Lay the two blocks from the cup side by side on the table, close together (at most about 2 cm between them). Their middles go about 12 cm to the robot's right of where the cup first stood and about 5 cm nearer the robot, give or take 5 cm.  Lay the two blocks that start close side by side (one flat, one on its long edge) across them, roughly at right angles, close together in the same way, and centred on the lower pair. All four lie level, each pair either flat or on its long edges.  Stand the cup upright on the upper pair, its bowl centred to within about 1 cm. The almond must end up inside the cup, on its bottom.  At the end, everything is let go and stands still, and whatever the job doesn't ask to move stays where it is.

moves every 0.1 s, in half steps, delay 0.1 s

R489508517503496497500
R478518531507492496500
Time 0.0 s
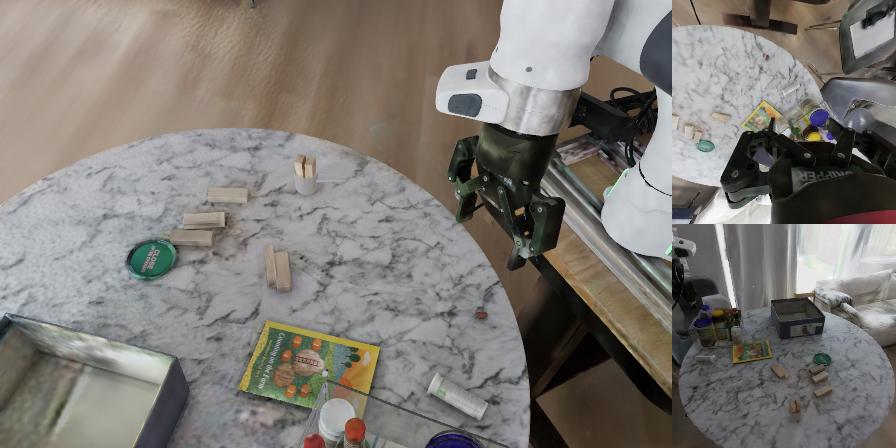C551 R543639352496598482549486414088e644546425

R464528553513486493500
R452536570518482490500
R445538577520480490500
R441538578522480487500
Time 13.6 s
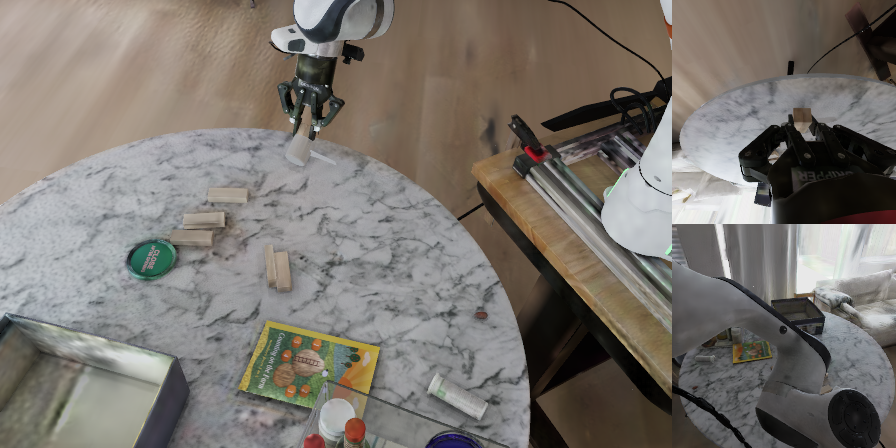C551 R481705470484595472591504459031e579575443

R519470473552502476490
R517472474551502479490
R513472475551502479490
R511474475551502481490
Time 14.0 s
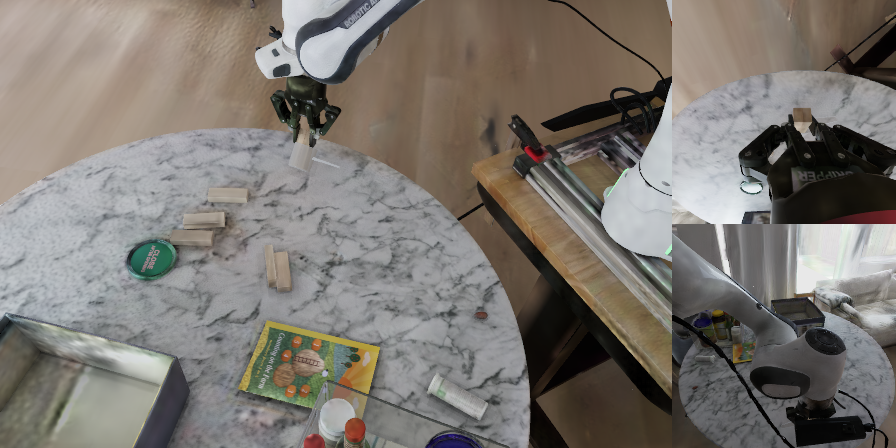C551 R482703464495600497593503463031e578572430

R509476478553502480490
R511478475553502478490
R511482477552504476490
R506486480555504478490
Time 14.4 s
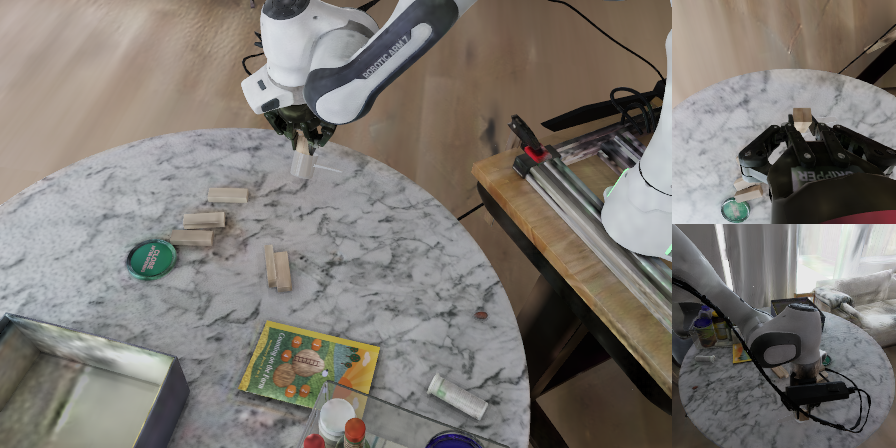C551 R483700457504598522594503467031e577572419

R497490484555504478490
R490490500542504485490
R484494503540504487490
R484492510540504487490
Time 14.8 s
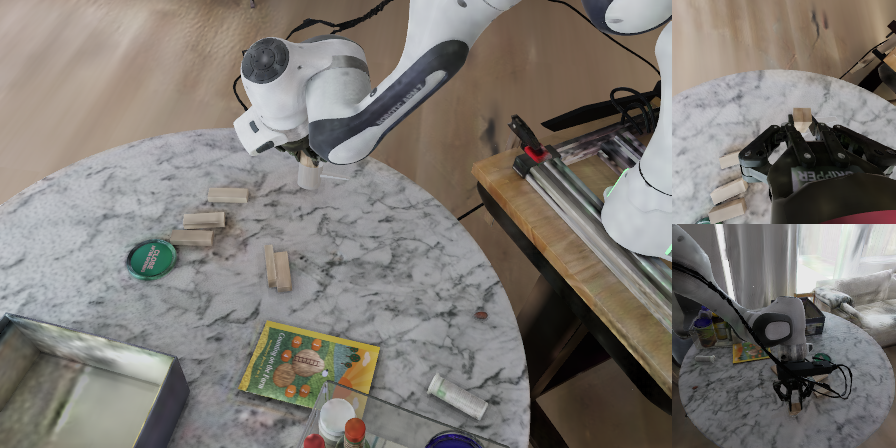C551 R485700451513590541595501469031e575575408

R486490511540504487490
R484490510533506491490
R483490508531506493490
R484490510531504493490
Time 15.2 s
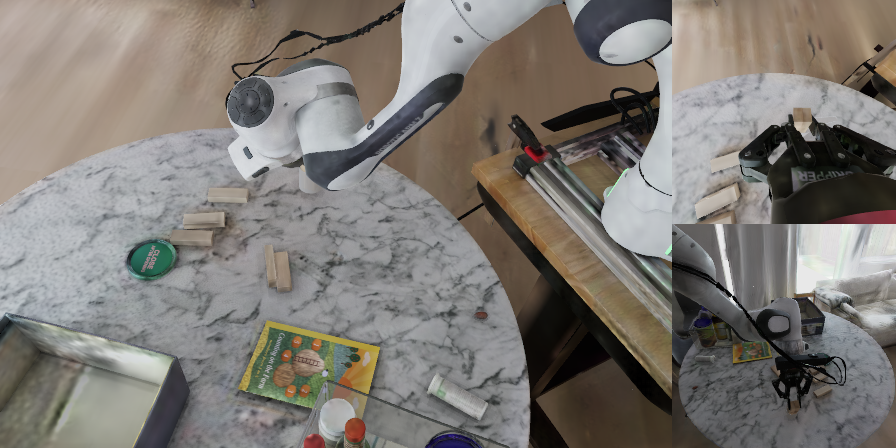C551 R485701449517583553596499471031e573580403

R484490510531504493490
R485490505533504493490
R485490505530504496490
R484488510524504499490
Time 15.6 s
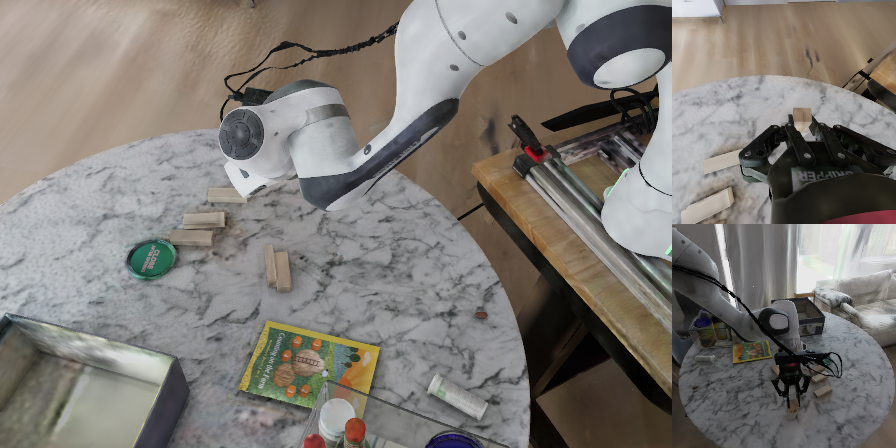C551 R485702447520576561596497472031e571584399

R485486516518506500490
R488482519515506501490
R488480521513506503490
R490480519511506504490
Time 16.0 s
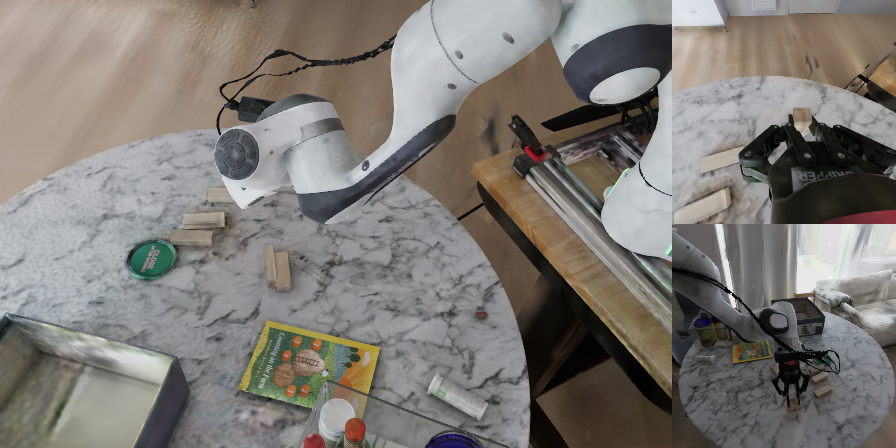C551 R484702447521573565596497472031e570587397

R491484514509506502490
R493492508506504501490
R497498503
hold
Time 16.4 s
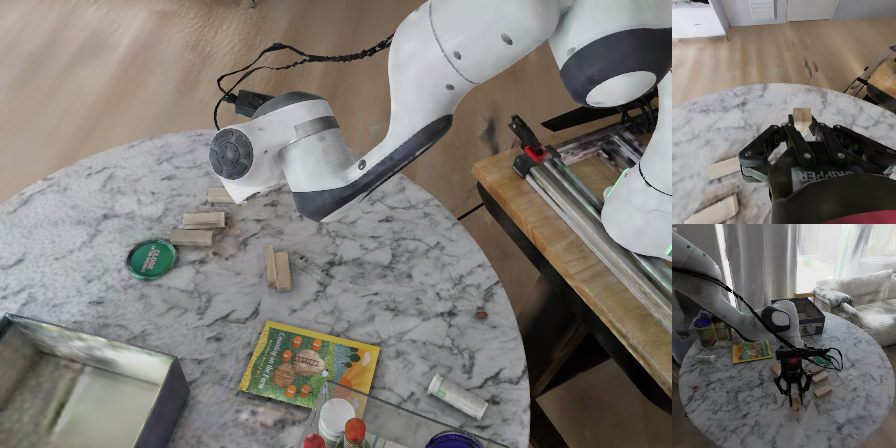C551 R483700449522570568595500469031e569588397

R500504500
hold
hold
hold
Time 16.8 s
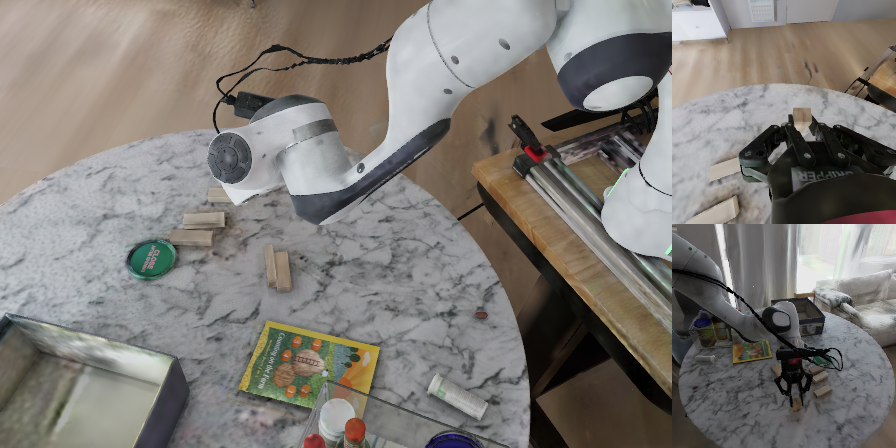C551 R482700449522570568595500469031e569589396

hold
R502504500
R502508498
R502512498
R500516498
R499520496
R497522497
R497518495
R495514495
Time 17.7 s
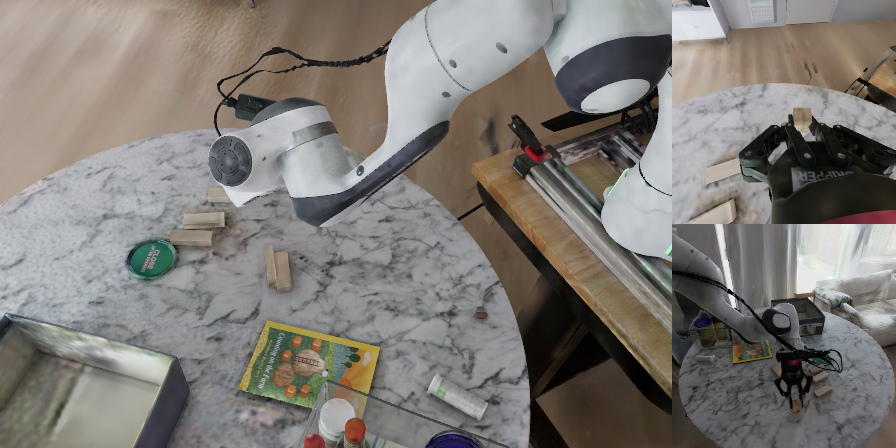C551 R483702449523569569595499469031e568590396

R495510495
R495508495
R495508495497500503514
R497508495497500503507
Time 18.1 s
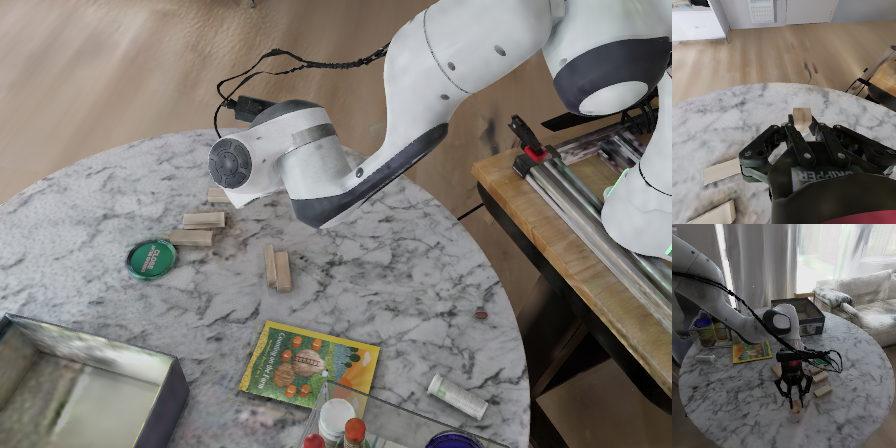C551 R483702449523569569595499469031e568590396

R497508495497500503507
R497506497497500503507
R499500496
R505494497
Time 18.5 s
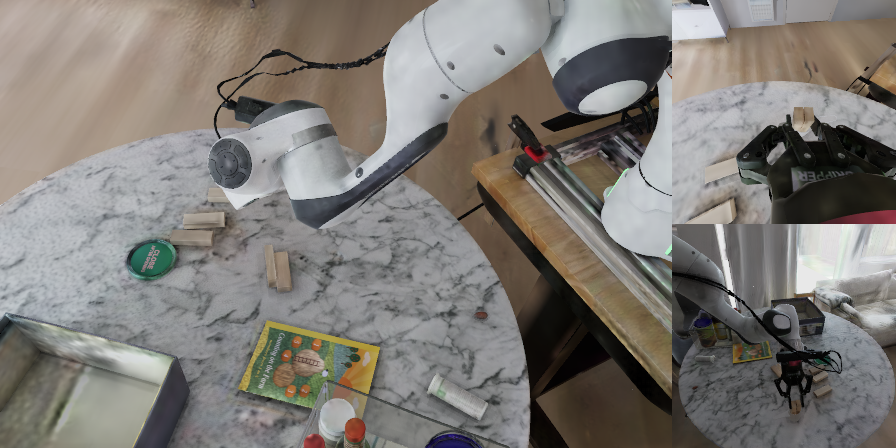C551 R482703449522570568595500469038e568590397

R511488496
R515482495
R515482495
R515482495
R515484495498500498526
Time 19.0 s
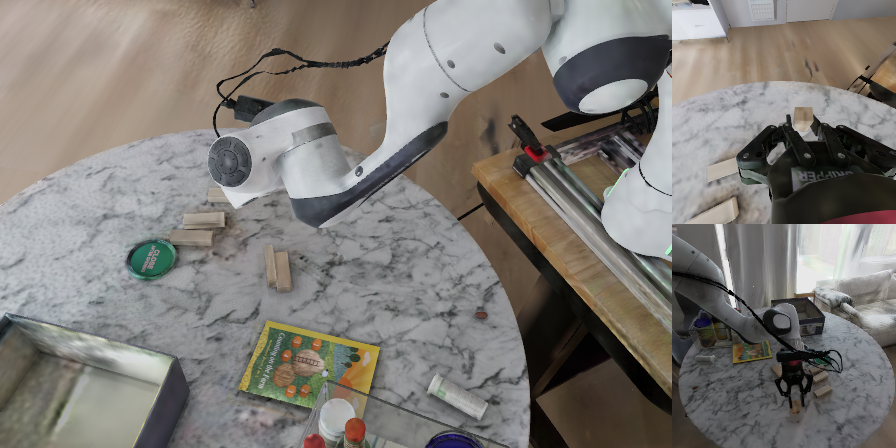C551 R482702449522570568595500469038e568590397

R518486496500500498526
R518488496500500498525
R518492496500500498516
R514494497500498498507
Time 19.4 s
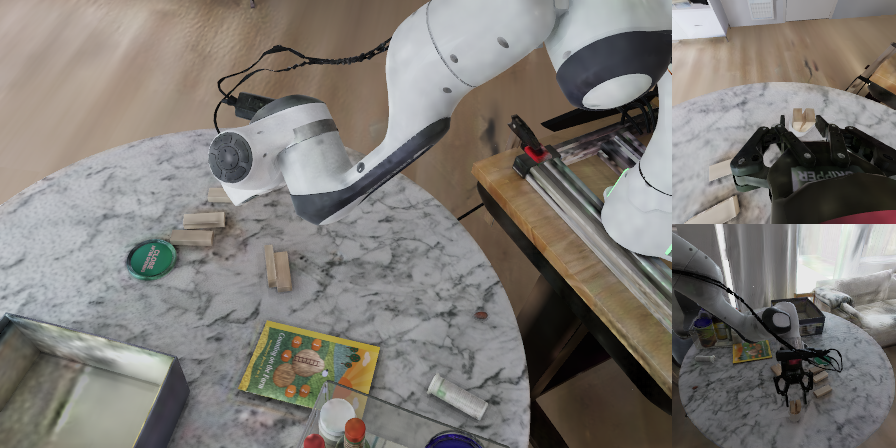C551 R483701449522570567595500469061e569589397

R508496498
hold
R497500503
R493500506
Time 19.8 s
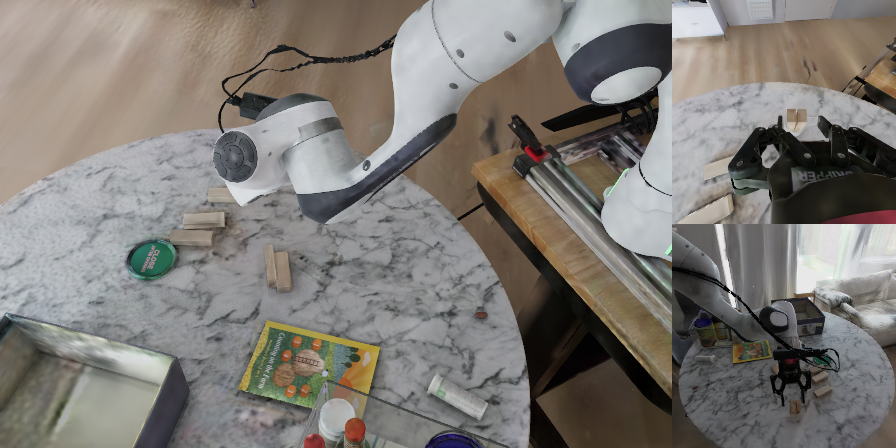C551 R485700448523571567595499469065e570587397

R493502506
R493502504
R493502504
R495502503
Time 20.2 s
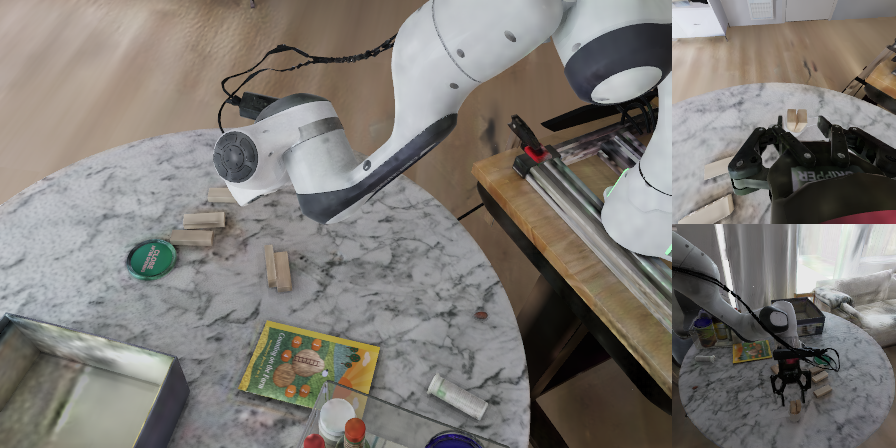C551 R485700448522570567595499469065e570587397

R495502503
R497502503
R496502501
R496504501
R496504501
R495504503
R491502506
R491502506
R491502506
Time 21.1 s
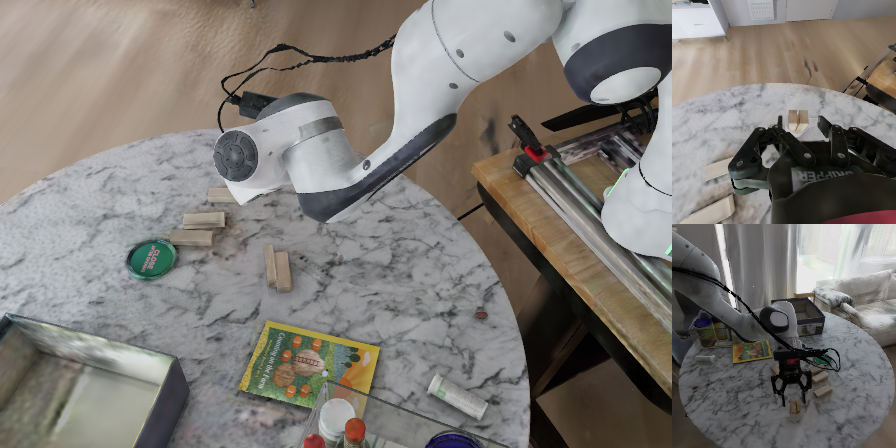C551 R484700448522570568595500469065e570587397

R493500504500500500460
R492500502500500500460
R492500502500500500460
R494500501500500500460
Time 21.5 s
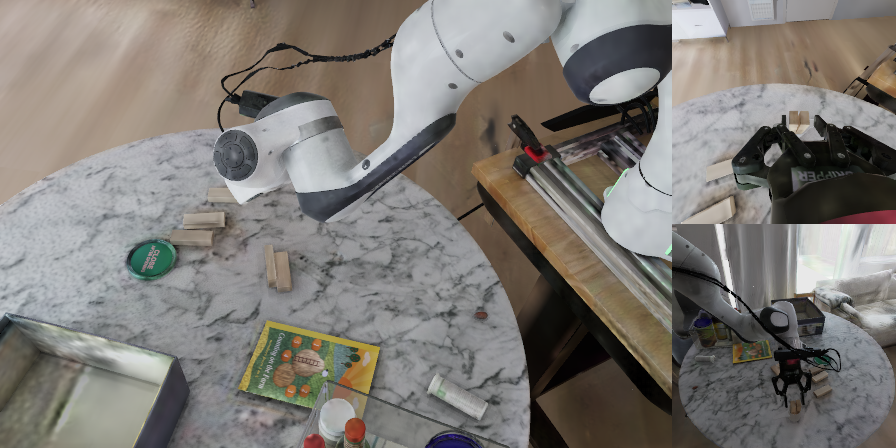C551 R484700449522570568595500469048e570587397

R498482500500500498460
R504464499500500498466
R508442498500502498472
R516424497500502498473
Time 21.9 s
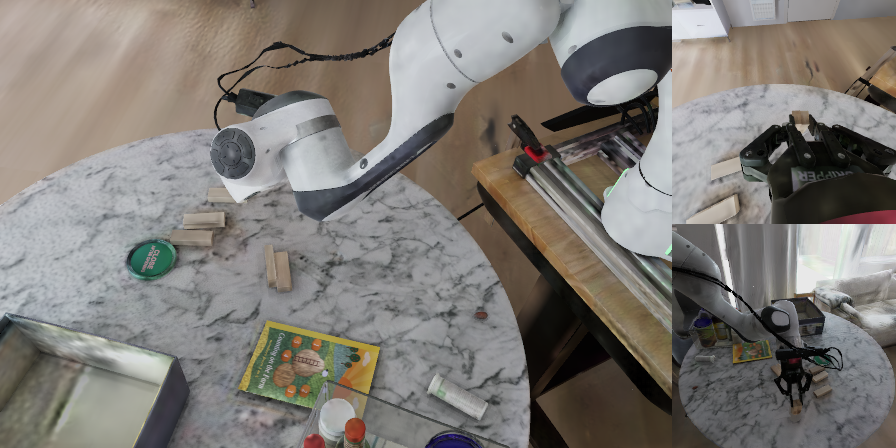C551 R482699449521570568595500470028e570587397

R519410494500502498473
R523402491
R525422491
R528448490
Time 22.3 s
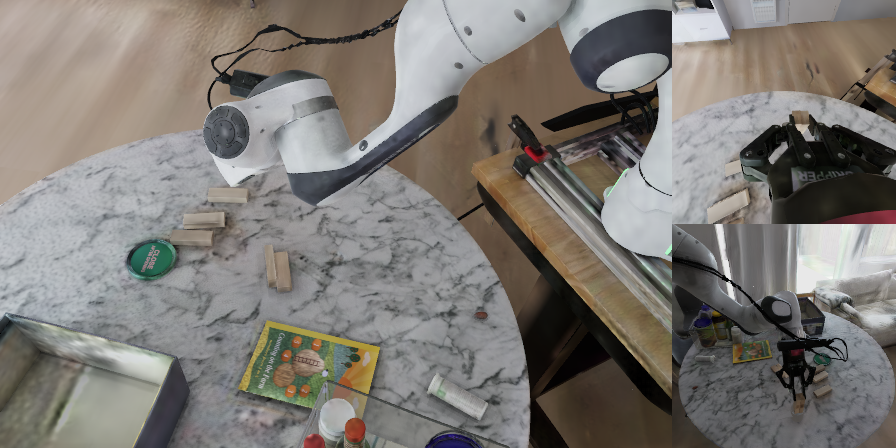C551 R481689450520571568595501470028e572584398

R529470492
R531484493
R531490493
R531488493
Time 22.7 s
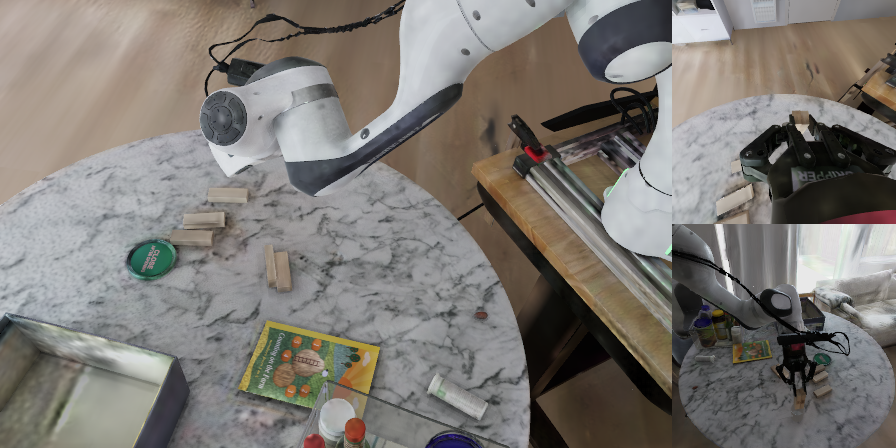C551 R481686450520571568595501470028e573581399

R527488492
R521488493
R511490496
R506494499
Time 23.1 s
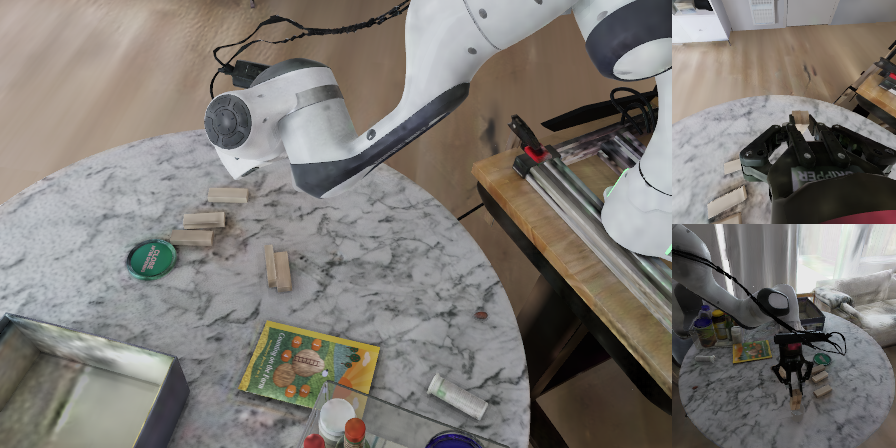C551 R484685449522570568595499470028e574580398

hold
hold
R496504501
R494504501
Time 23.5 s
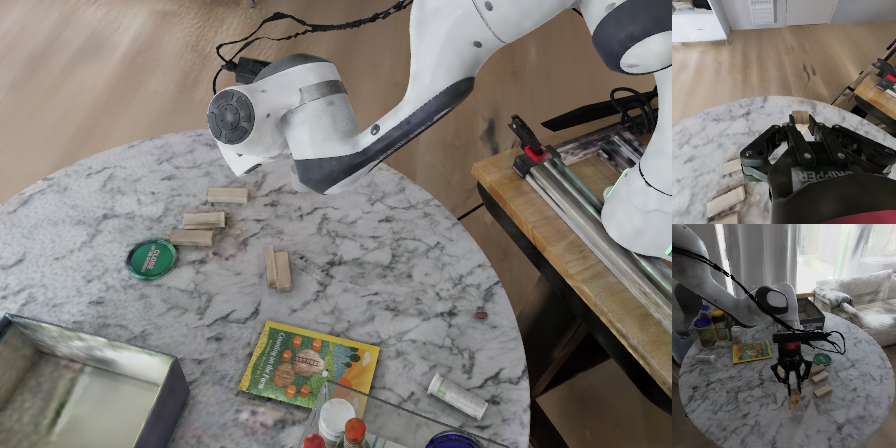C551 R485684449522571567595499470028e575578398

R494504501
R494504501
R494504501
R494504501
R494504499
R495498513487502507490
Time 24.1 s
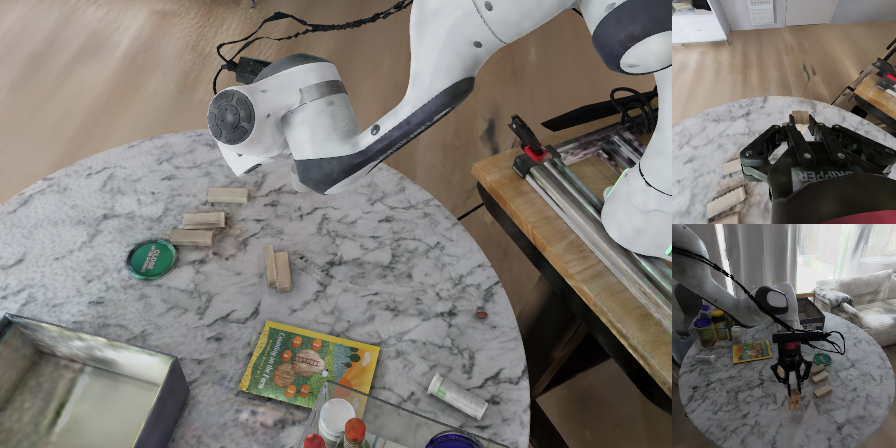C551 R485684449522570567595499469028e575578399

R494492528474502512490
R498490546459504517490
R505488554447506520490
R512488555441504521490
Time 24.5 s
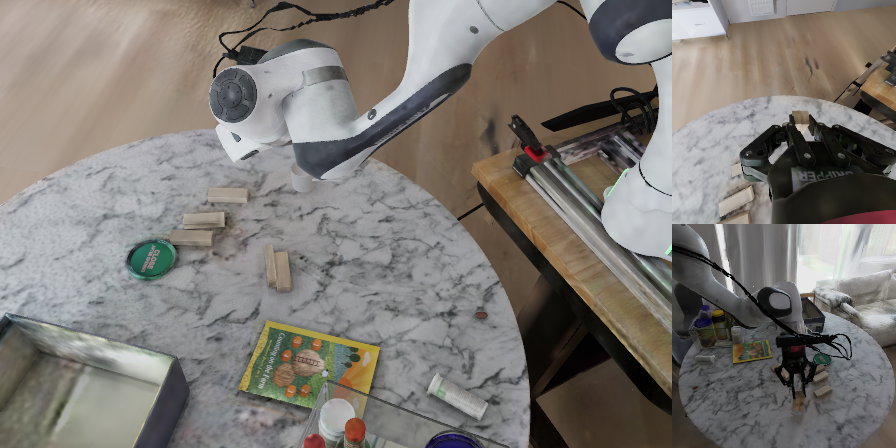C551 R483684453519576562595503468028e576576402

R514488548437502522490
R514494538438500524490
R513498532438500524490
R511504532440500523490
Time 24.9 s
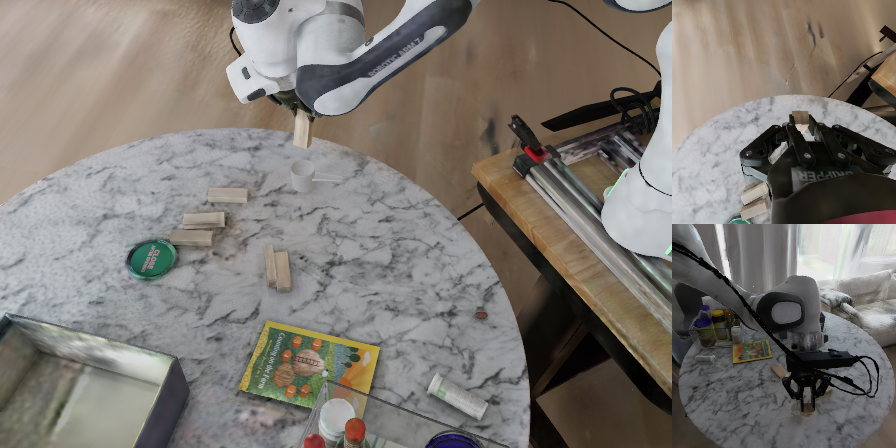C551 R483683464512591539593504463028e580570414

R509508533442500525490
R505512534442498527490
R503516534444498526490
R501522533445498528490
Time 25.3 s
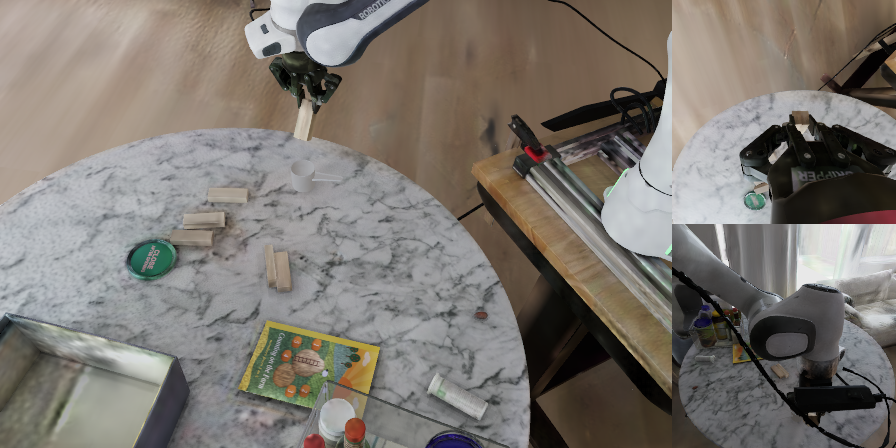C551 R485686471503599512591502459028e582567424

R497528531445500528490
R493536526447500530490
R489544525447500530490
R488554519449500527490
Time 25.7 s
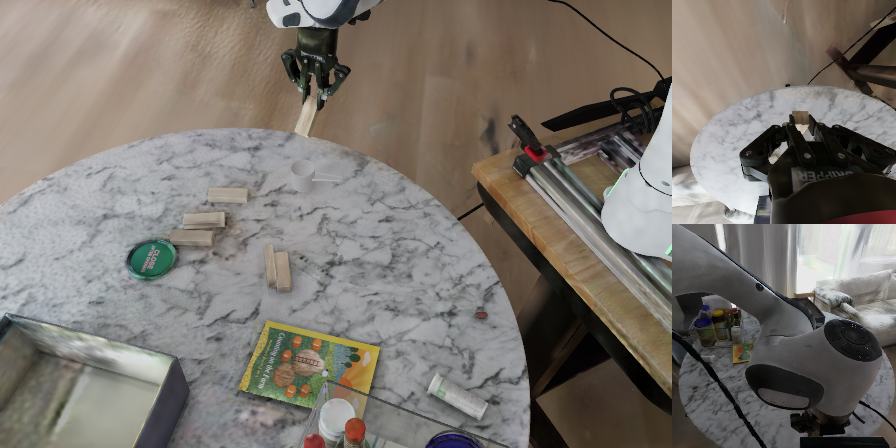C551 R486690477491599486590502455028e583568435

R485558514447500528490
R480558510447500528490
R473556510445500530490
R469552509449500529490
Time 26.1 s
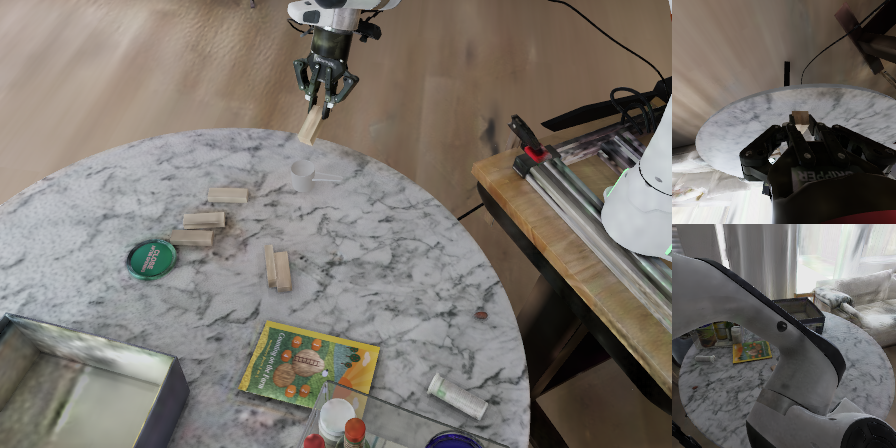C551 R488699479481591463588499452028e582572445

R467546507453500529490
R466538505461500527490
R466522503472498522490
R468516503481498518490
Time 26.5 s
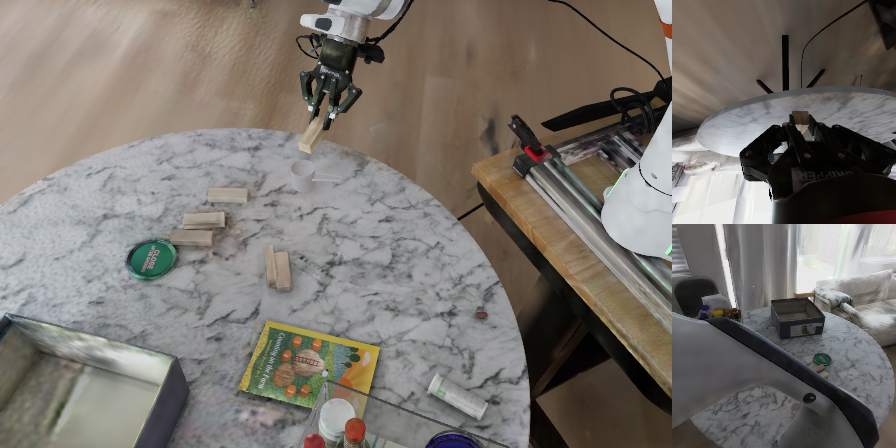C551 R488707479473579446587496451028e580580455

R467510501487498517490
R469508500489498517490
R474510502489498515490
R478512505489500515490
